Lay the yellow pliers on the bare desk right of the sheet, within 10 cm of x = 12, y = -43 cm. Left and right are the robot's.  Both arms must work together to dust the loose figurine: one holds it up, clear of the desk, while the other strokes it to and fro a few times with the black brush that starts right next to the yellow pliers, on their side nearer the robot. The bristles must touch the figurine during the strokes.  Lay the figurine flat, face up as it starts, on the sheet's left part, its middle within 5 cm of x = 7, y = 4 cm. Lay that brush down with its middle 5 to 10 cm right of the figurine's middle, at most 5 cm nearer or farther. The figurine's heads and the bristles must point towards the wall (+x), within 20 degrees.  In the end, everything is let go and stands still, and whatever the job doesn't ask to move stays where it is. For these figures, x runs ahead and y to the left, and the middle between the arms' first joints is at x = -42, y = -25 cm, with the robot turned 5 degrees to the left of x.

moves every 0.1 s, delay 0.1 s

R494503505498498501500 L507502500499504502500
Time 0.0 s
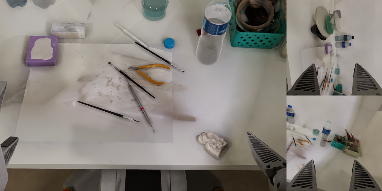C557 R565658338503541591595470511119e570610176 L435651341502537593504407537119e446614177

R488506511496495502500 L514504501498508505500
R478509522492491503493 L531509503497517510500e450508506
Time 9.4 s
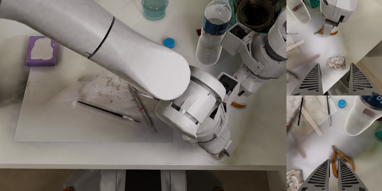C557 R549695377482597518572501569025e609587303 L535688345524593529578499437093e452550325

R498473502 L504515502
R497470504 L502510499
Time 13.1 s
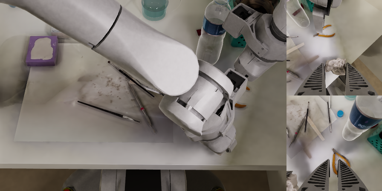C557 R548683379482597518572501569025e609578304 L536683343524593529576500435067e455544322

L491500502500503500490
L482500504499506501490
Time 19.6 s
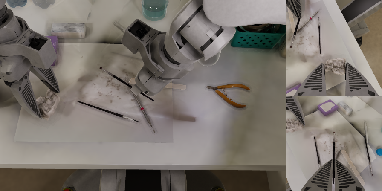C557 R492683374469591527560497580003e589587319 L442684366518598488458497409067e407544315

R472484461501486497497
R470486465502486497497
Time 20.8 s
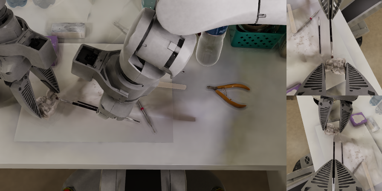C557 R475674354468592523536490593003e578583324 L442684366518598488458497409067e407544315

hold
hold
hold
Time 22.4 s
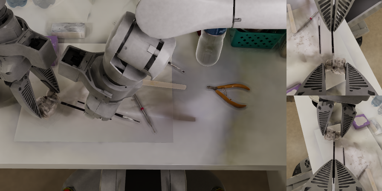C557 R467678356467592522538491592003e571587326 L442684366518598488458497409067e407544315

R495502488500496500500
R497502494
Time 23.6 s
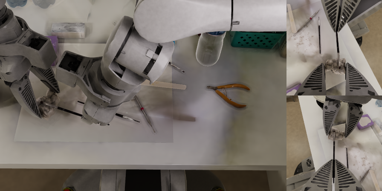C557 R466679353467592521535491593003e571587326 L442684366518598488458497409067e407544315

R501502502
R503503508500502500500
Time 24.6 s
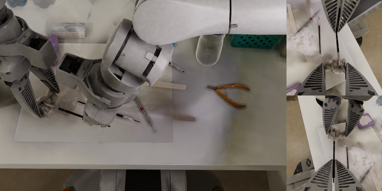C557 R466680353467592521535491593003e571589326 L442684366518598488458497409067e407544315

R500500503
R503501508500501500500
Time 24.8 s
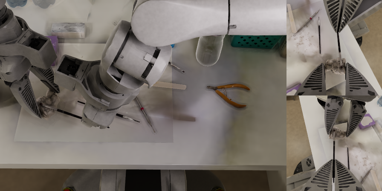C557 R466680352467592521535491593003e570589326 L442684366518598488458497409067e407544315

R505501513501503500500
R506501515501504500500
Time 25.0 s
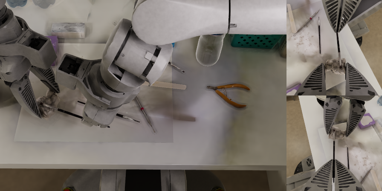C557 R466680353468592521535492593003e571589326 L442684366518598488458497409067e407544315

R502500508
R499500501501500501500
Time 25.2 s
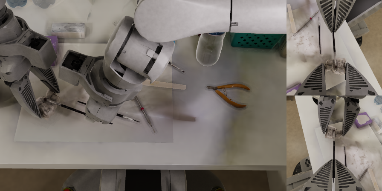C557 R468680356468592522537491592003e571589326 L442684366518598488458497409067e407544315

R495500493500497501500
R493500489500496500500
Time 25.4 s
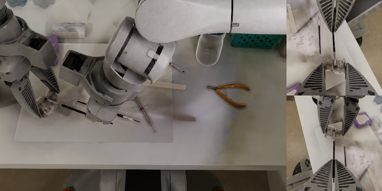C557 R467680355468592522537491592003e571589325 L442684366518598488458497409067e407544315

R494500492
R496500494
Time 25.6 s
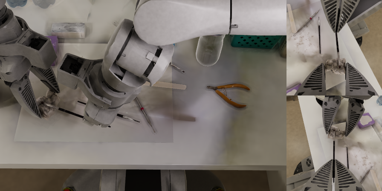C557 R466680353467592521535491593003e571589326 L442684366518598488458497409067e407544315

R500500501
R503501508501502500500
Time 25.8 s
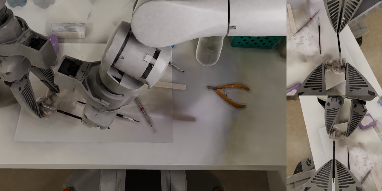C557 R466680352467592521535491593003e570589326 L442684366518598488458497409067e407544315

R506501514501503500500
R506501514500503500500
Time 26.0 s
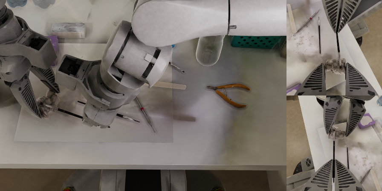C557 R466680353468592521536491593003e571589326 L442684366518598488458497409067e407544315

R503501510
R501501506
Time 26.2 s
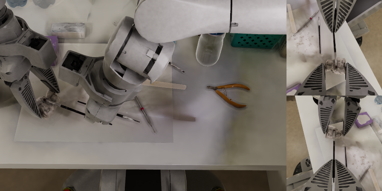C557 R467681355468592521537492592003e571589325 L442684366518598488458497409067e407544315

R501500503
R501500502
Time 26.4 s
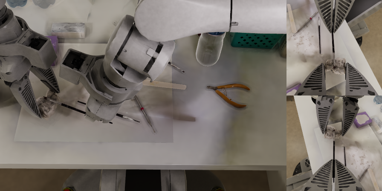C557 R467681356468592521538492592003e571589325 L442684366518598488458497409067e407544315

R501500502
R501500502
hold
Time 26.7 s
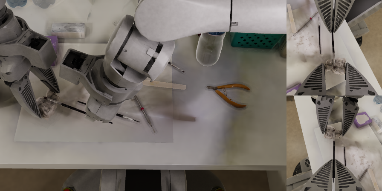C557 R468681356468592522538491592003e571589325 L442684366518598488458497409067e407544315

hold
hold
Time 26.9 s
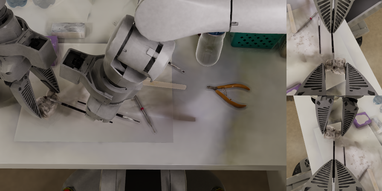C557 R468681356468592522538491592003e571589325 L442684366518598488458497409067e407544315

hold
R506499498
R512497496
R517495495500505501500
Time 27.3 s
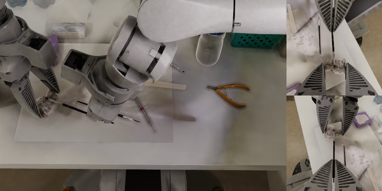C557 R469680356468592522537491592003e573589325 L442684366518598488458497409067e407544315

R519494494500510501500
R509496496499519502500
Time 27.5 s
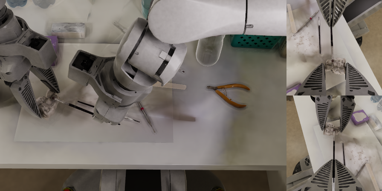C557 R473679355469592524541491591003e576589324 L442684366518598488458497409067e407544315

R501500499498526502500
R497502500498529502500
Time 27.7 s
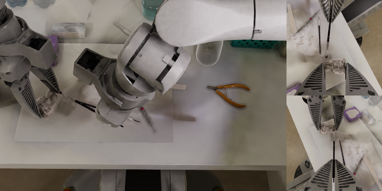C557 R475678355472592528555492583003e577589324 L442684366518598488458497409067e407544315

R495503498498528502500
R492505497497527502500e477453512
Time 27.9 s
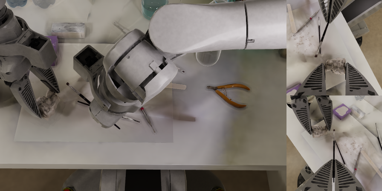C557 R475680354477592531571494570003e575589324 L442684366518598488458497409067e407544315

R488494508501527503500e467445513
R475496513502527503500 L497501503500495498490
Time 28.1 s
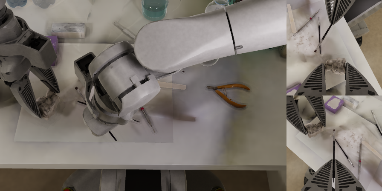C557 R474682353483593532584497554003e570581326 L442684366518598488458497409067e407544315

R464504510501527502500 L494503507500491495490
R459513508500527501500e427491500 L488506514500483492490
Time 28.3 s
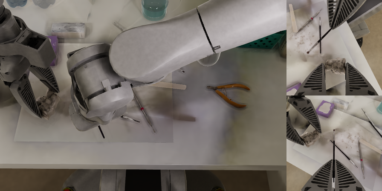C557 R471681355486593535591498541003e564575328 L442684366519597488460497409067e406544315

R455514508500526501500 L485508518499478489490
R460516506500520502500 L485512516499481491490
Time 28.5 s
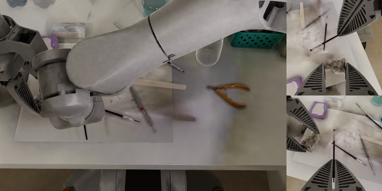C557 R464684356493593536598499522003e550574328 L440685369526596491470499405067e403547314

R470520501500515501500 L488516512500485493490
R486521498499509500500 L495517506500492496490
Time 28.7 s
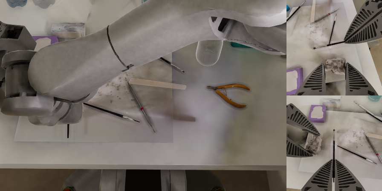C557 R454688359498593537600501504003e536577326 L436688373535594495486500401067e399552313

R494518497 L498517502500497499490
R500514498 L502511501
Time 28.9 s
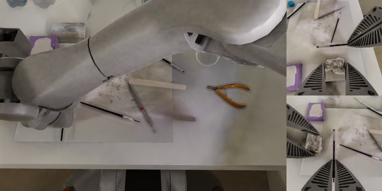C557 R451691359500593537600500500003e531580324 L435691374537593497491500400067e398555313

R500508498 L503506501
R500504499 L503502502
